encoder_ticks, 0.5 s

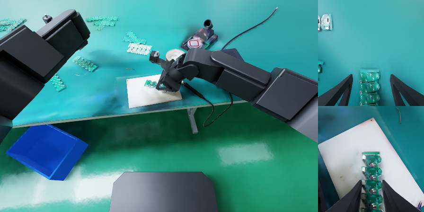R joints -48 23 66 -86 -53 18 55, 560 22 31, 17 57 -80, 95 -31 -2, 33. L joints 60 -24 -54 47 66 72 -48, 727 398 46, 28 42 -86, 84 -55 1, 61. Torso joints 100. Base. Camera 219 26 460, 50 0 -87, 0 -100 0
1498,2309,2803,1071,1441,2248,2673,33,2730,1772,1434,2588,2801,2864,1498,61,100,0,0,2048

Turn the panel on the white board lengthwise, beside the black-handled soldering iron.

1578,2316,2761,943,1524,1948,2745,27,2730,1772,1434,2588,2801,2864,1498,62,100,0,0,2048
